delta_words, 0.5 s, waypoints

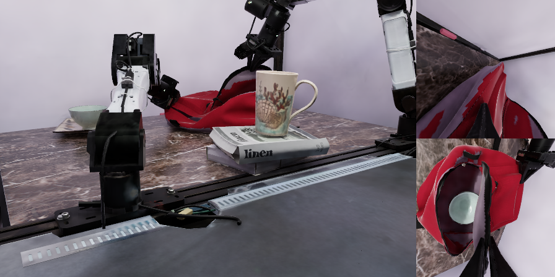R 135 77 1177, -39 86 33, -64 -51 57, 9. L -105 185 1276, 47 37 80, 46 -88 13, 0. Camera 269, 0 25 97, 100 1 0

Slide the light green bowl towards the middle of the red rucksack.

R right 2 near 2 tipright 1 close 4 L right 1 down 6 near 1 tipnear 1
